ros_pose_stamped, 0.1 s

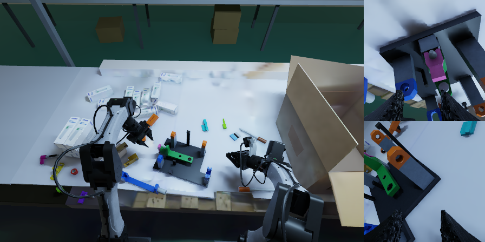R 356 -205 126, 53 72 -46, 48 -69 -54, 37. L 402 170 138, -6 -44 -90, 80 -55 22, 36. Camera -53 -8 872, 62 3 -78, 4 -100 -1
right_pose: {position: {x: 0.3558, y: -0.2051, z: 0.1260}, orientation: {x: -0.844, y: -0.122, z: -0.366, w: 0.372}}
right_gripper: {position: 0.0372}
left_pose: {position: {x: 0.4016, y: 0.1699, z: 0.1378}, orientation: {x: 0.872, y: 0.433, z: -0.129, w: 0.189}}
left_gripper: {position: 0.0361}

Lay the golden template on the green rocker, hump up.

right_pose: {position: {x: 0.3558, y: -0.2052, z: 0.1260}, orientation: {x: -0.844, y: -0.123, z: -0.366, w: 0.371}}
right_gripper: {position: 0.0368}
left_pose: {position: {x: 0.3993, y: 0.1906, z: 0.1403}, orientation: {x: 0.931, y: 0.317, z: -0.067, w: 0.170}}
left_gripper: {position: 0.0371}
